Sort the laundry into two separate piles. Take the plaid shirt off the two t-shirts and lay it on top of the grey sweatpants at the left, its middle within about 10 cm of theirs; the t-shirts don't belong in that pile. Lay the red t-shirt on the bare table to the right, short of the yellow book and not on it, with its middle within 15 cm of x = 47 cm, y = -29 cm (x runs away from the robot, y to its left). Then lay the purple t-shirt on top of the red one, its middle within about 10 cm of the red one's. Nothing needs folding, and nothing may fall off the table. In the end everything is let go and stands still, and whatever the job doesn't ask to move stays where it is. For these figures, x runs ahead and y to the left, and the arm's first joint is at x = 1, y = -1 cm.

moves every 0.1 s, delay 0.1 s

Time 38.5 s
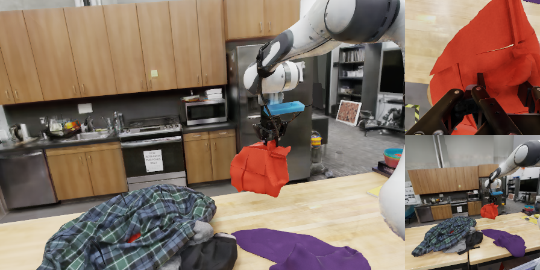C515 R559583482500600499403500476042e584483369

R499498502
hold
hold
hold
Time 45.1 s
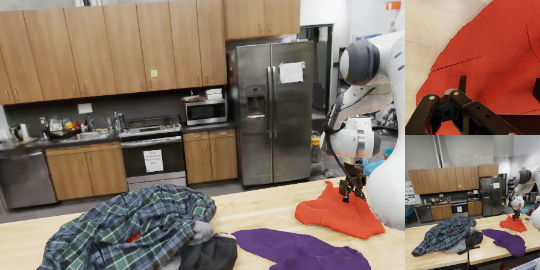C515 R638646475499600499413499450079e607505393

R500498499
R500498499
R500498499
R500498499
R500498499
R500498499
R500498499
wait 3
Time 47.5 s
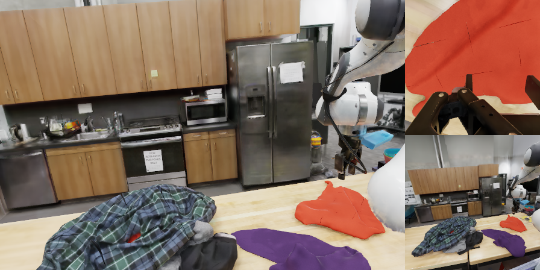C515 R624612462498600501417499444066e599481366

R471492465498494498500
R477492473499495497500
R475492473500496497500
R474493473501496497500
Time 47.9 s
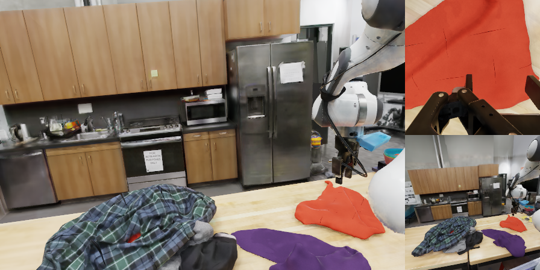C515 R616611453498600499421497439066e597478359

R470494469501496497500
R476494476501497498500
R475493475502498498500
R475493475502497497500
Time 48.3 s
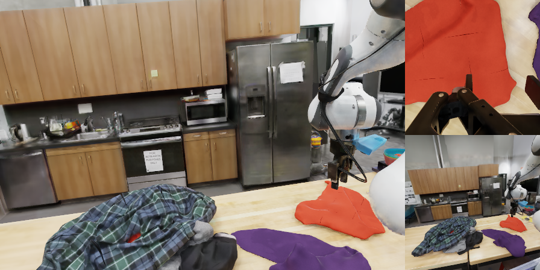C515 R607610444498600498424497436066e595475351

R471493472502497497500
R476493478502498497500
R475492477502498498500
R474492476502497498500
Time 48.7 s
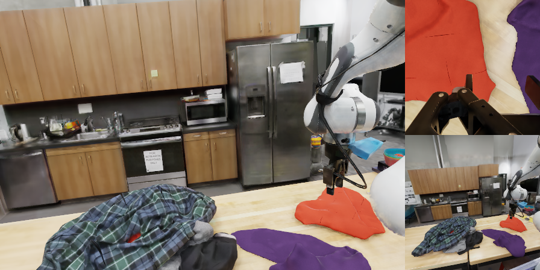C515 R599610435498600498426497433066e594473343

R471492473502497498500
R476493480502498498500
R474492478502498498500
R473492477503497498500
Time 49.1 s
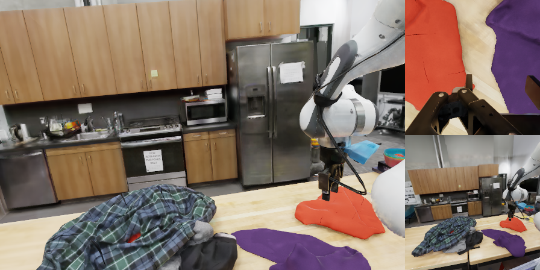C515 R591610426498600497429497430066e593472335

R470492475503497498500
R474492480503498498500
R477492483503499498500
R480492486502499499500
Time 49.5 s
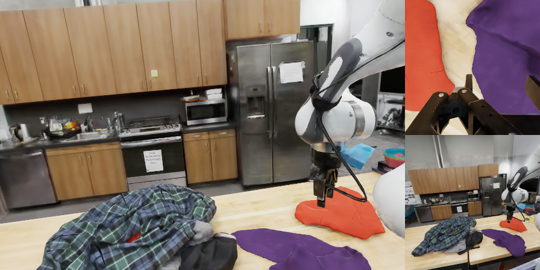C515 R583609418499600498432498427066e592472327

R482492489
R483493491502500499500
R484493493
R486493495501500499500
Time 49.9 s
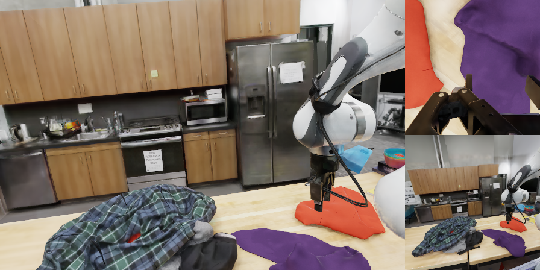C515 R579609413500600499433499425066e592473321

R487493497
R488493498
R489493498
R489493497501501500500
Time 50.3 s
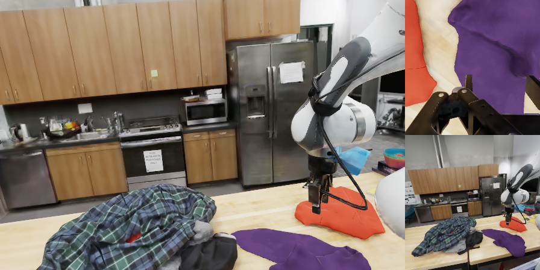C515 R576609411500600499434499425066e592473318

R490493499
R492493501
R494493503
R495493504
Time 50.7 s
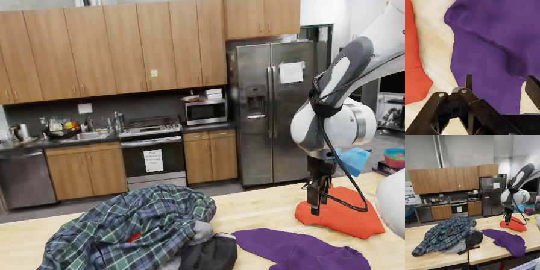C515 R575609409499600499435499424066e593473316

R495494504
R495494504
R496495504
R498496503
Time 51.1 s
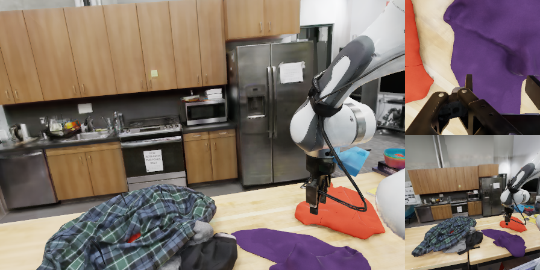C515 R574608409500600501434500425066e593474315

R499498503
hold
hold
hold
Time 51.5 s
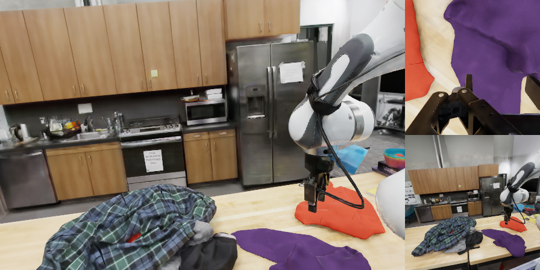C515 R574606410500600500434500425066e593474315

R501502500
R501502500
R501502500
R501502500
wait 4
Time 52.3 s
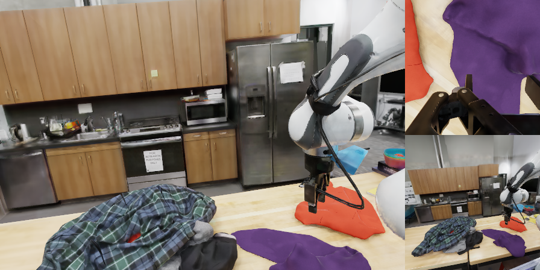C515 R574607410500600500434500425066e593474315

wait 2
R497513496
R494527491500499500500
R491540487
R489550484500498500500
R489551483
R490552486
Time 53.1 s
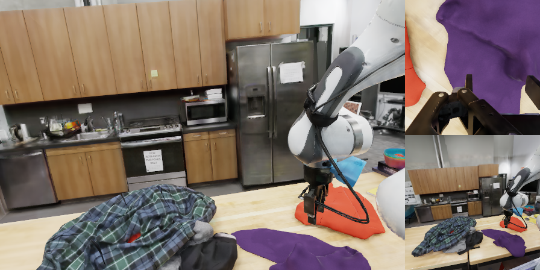C515 R572616407500600499435500424066e591473324

R492552490
R494549493
R496548495
R497547496
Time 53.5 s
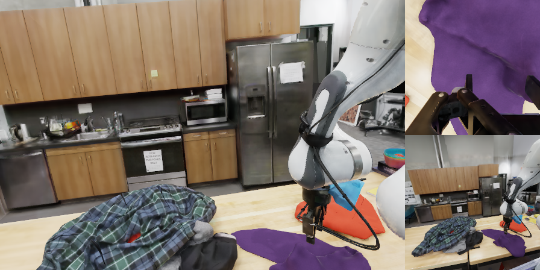C515 R570630405500600499435499424066e588473341

R498542498
R499538501
R500530503
R499524503
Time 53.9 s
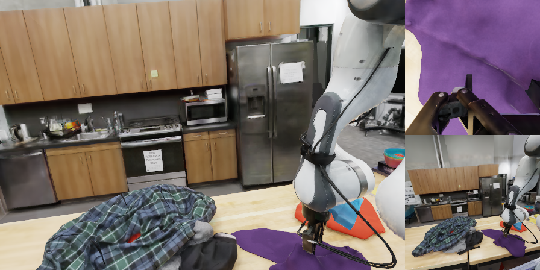C515 R570641403500600499435499424066e586477357

R497515502501500500460
R497508502501499500460
R497503501502499500460
R498500501502500501460
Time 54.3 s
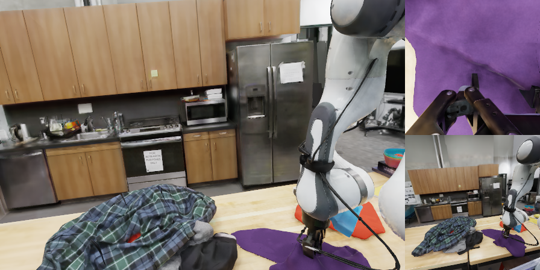C515 R570646404500600498435499424049e584481365

R499500500501500501460
R500500498501500500464
R500501497500500500469
R500501497500500500470
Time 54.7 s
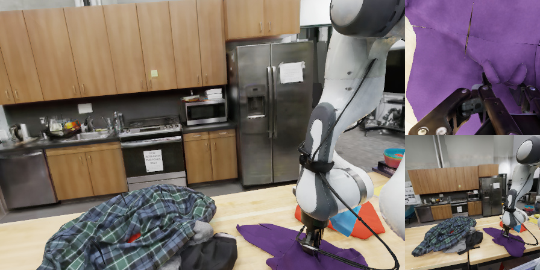C515 R570646405500600499436500423030e584481365

R500501497500501500470
R500501497
R500501497
R500501497
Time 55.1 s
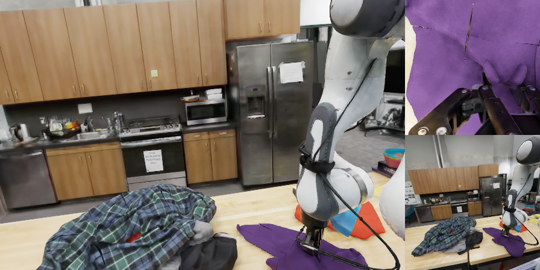C515 R570646405500600500435500424030e584481365

R500501497
R501485498
R502470499
R506448501
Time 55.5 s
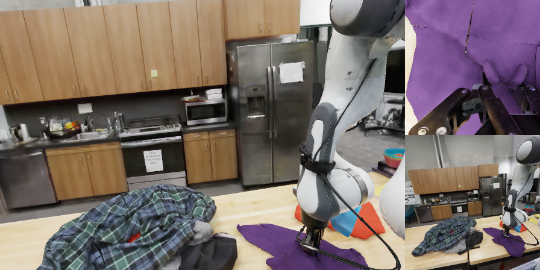C515 R569646405500600499435500424030e584480363

R510429505
R516414509502498500490
R514428507503497500490e505481392
R515427506504497500490e504491393
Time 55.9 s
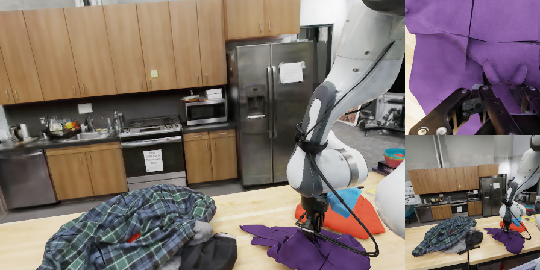C515 R571632406500600497434498425030e587475347

R518427505503497500490
R521423508
R523417512
R523413516503498501490
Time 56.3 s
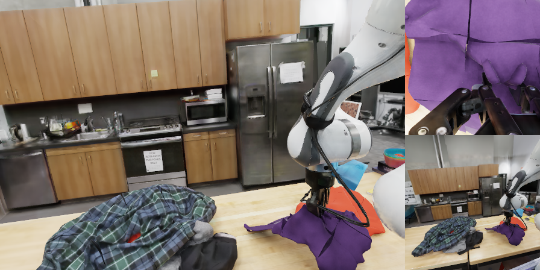C515 R575615408501600498434499425030e589473324

R517433513502498501490
R519434513502498500490
R521434513
R518447511
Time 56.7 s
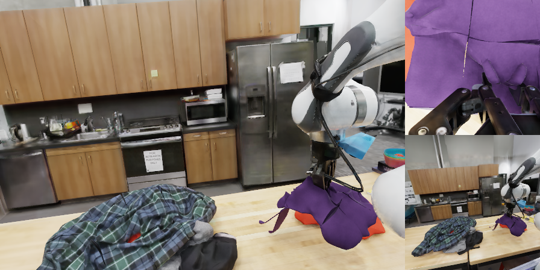C515 R580597412500600499433499425030e590475309

R513460508501497500490
R507475504501497500490
R504484500500497500490
R503487500500497500490
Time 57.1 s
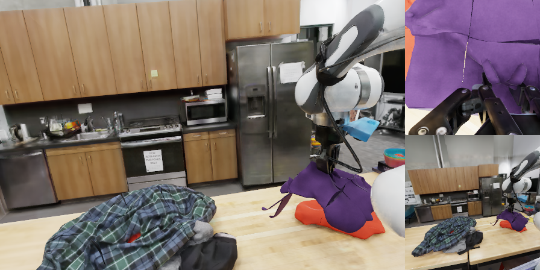C515 R583589415500600500433500426030e590476305

R503487500500497500490
R503487501
R502489501
R500494500
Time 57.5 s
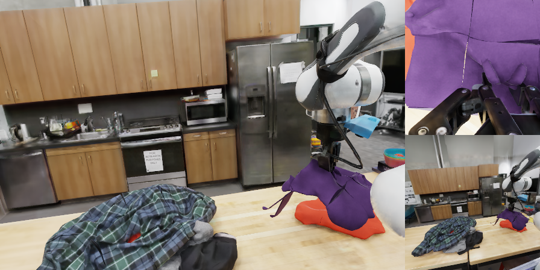C515 R584587415500600499435499424030e590476304

R499498500
R498501499
R498502499
R498503500
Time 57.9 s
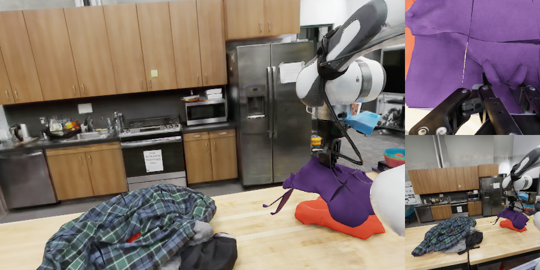C515 R584585415500600500436500424030e589477303

R499502500
R499502500
R499502500
R499502500
R499502500
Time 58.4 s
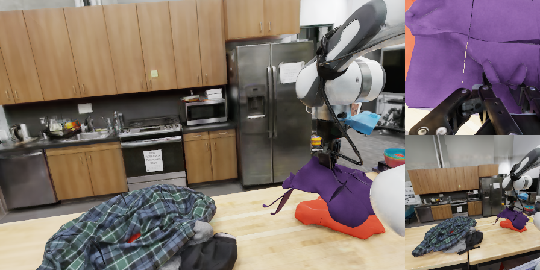C515 R584585415500600500435500424030e589477303

R499502500
R500502500
hold
hold
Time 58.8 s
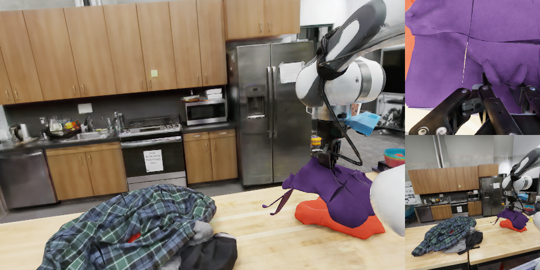C515 R584585415500600499435499424030e589477303

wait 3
R511500511
R522499521
R522499522
R529499529
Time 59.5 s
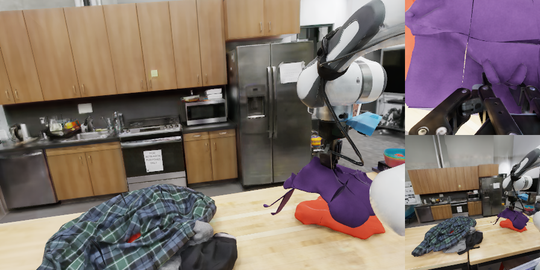C515 R586586416499600500435499424030e589476305

R533498534
R537498538
R540498541
R542499542
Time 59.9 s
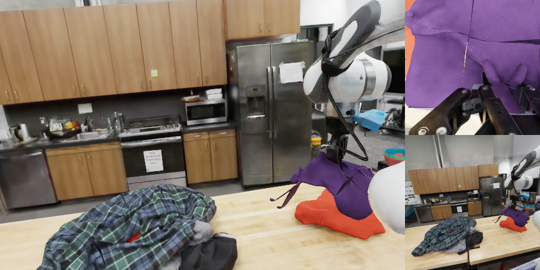C515 R594585424498600500434499424030e589474313

R542499542
R542499542
R542500542
R542500542
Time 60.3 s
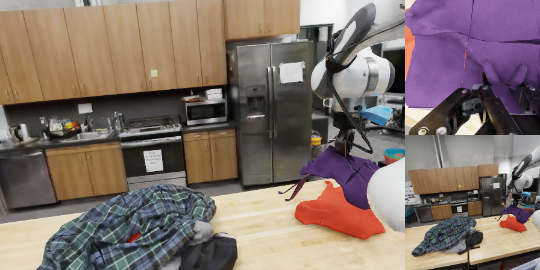C515 R604585434498600500434499425030e591473324

R543503542499498498490
R543507542499498497490
R543510541499499497490
R541518539
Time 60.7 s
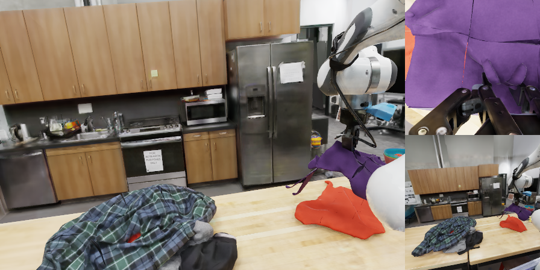C515 R615585444498600500435499424030e594473336

R539525537
R536529535
R530537530
R525542525
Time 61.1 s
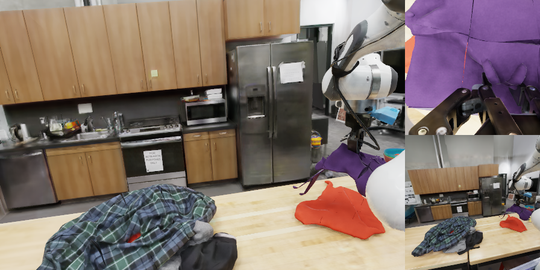C515 R624592452499600500434499425030e597475348

R521545521
R515547516
R511548513
R508548510
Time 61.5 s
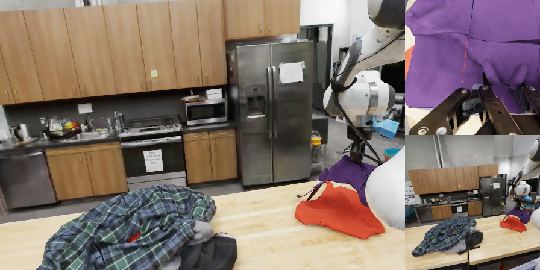C515 R629604457500600499435499424030e600478359

R506548508
R505549507
R504546506
R503535505
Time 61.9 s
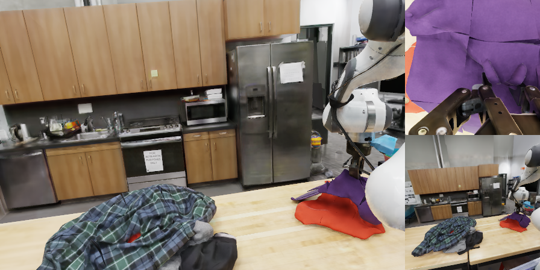C515 R630620458500600499435499424030e602483369

R502530505
R502524505
R502521506
R502519506
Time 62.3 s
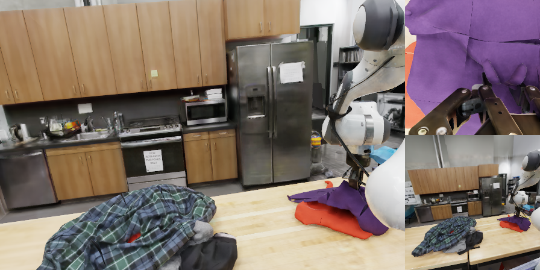C515 R630629458500600499435499424030e603487375

R502517505
R501515505
R501514504
R501513503
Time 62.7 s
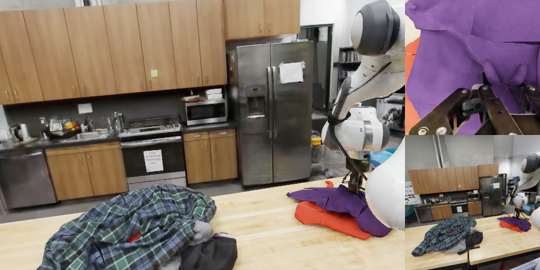C515 R631634458500600499435500424030e604489378

R501513503
R501512503
R501510503500499500537
R501507502500499500537
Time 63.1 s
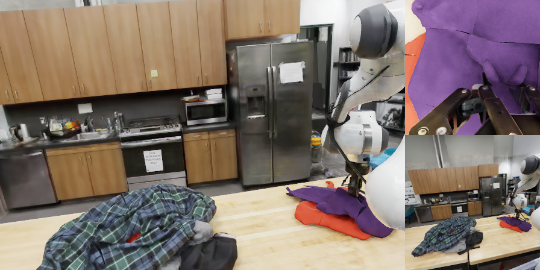C515 R631637458500600499435500424030e604490379

R501504503501499500537
R501502503501499500529
R501502503501499500519
R500503502500499500509
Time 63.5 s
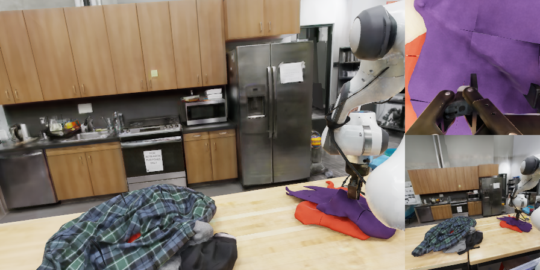C515 R631637458500600500435500424061e604491380

R500503502
R500503502
R500502501
hold
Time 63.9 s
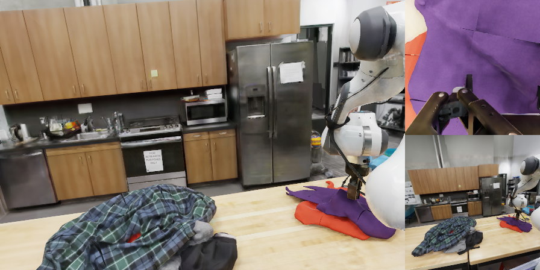C515 R631638459500600500435500424066e604491380

hold
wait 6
R500483499
R500466499
R500444496
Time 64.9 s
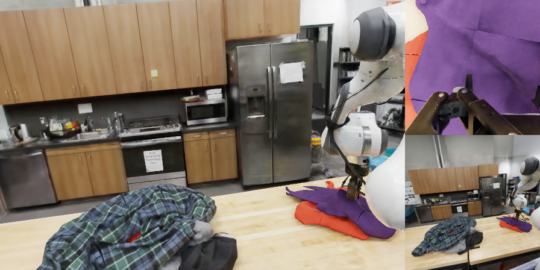C515 R631637460500600500435500424066e604491380

R499425491
R499414485499500500522
R499410480498500500522
R498411475498500499519
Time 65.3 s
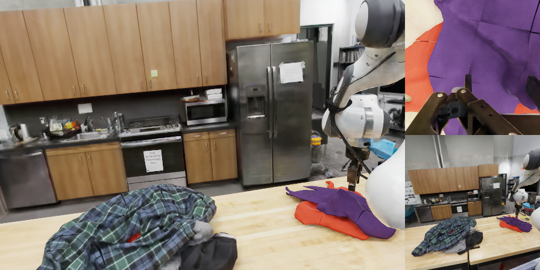C515 R631620461499600502435501424073e602484371

R498415472498500499510
R498418470
R498420470497501498500
R499443474497502498500
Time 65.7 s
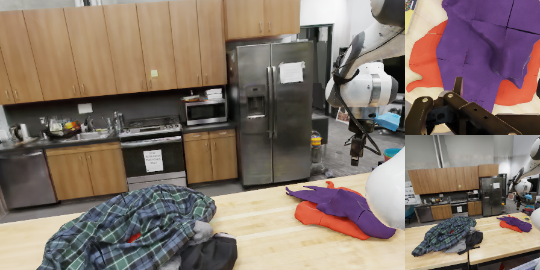C515 R630595458498600502437500423088e599477355

R501466480497502498500
R502486485497502498500
R503499488497502498500
R504503489497502498500
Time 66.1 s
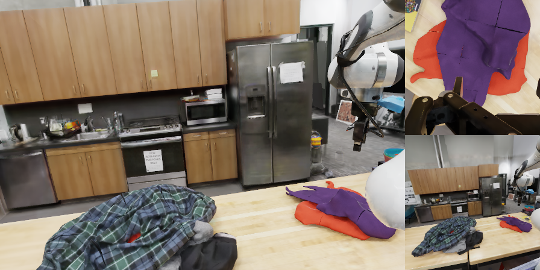C515 R629583455498600503437501422088e597474347

R504503489497502498500
R503501491497502498500
R501500494
R499498497
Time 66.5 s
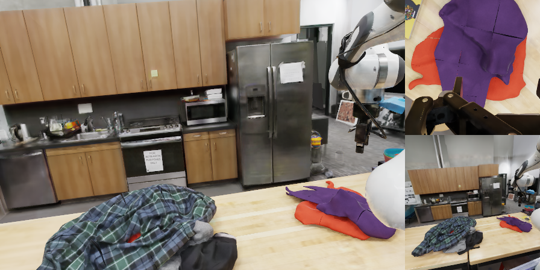C515 R631584453499600500436499423088e597474347

R498498499
R498498499
R499498499
R500498499
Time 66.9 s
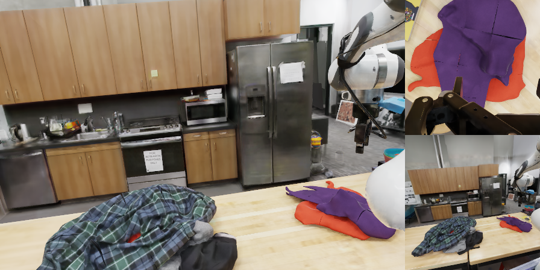C515 R630584453500600499435499424088e597474347

hold
hold
hold
hold
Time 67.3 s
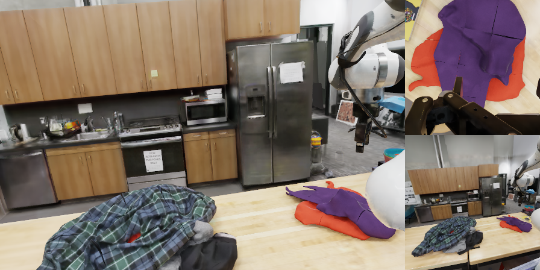C515 R630583452500600499435499424088e597474346

hold
hold
hold
hold
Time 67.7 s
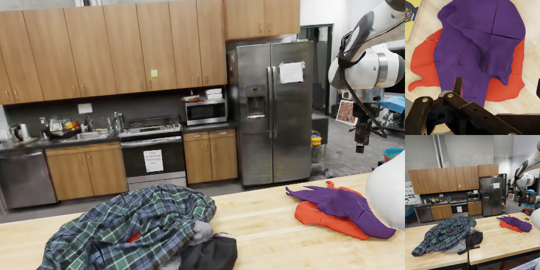C515 R630583452500600499435499424088e597474346

hold
hold
hold
hold
